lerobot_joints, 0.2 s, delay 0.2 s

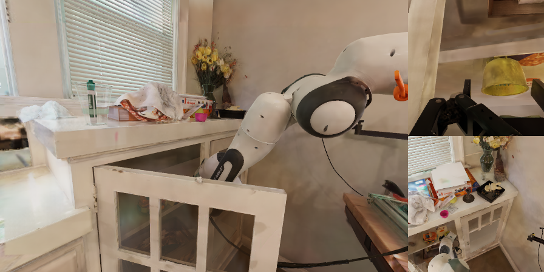R joints 9 86 -21 -74 30 200 11, 766 -167 -348, 63 -34 -69, 47 88 0, 75. Camera 394 490 73, 41 -90 -18, -91 -42 5
{"j1.pos": 9.0, "j2.pos": 86.3, "j3.pos": -20.6, "j4.pos": -74.2, "j5.pos": 30.4, "j6.pos": 199.9, "j7.pos": 11.3, "grip.pos": 85}

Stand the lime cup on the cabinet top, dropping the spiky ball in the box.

{"j1.pos": 9.4, "j2.pos": 91.4, "j3.pos": -23.7, "j4.pos": -66.5, "j5.pos": 32.2, "j6.pos": 196.1, "j7.pos": 12.6, "grip.pos": 85}
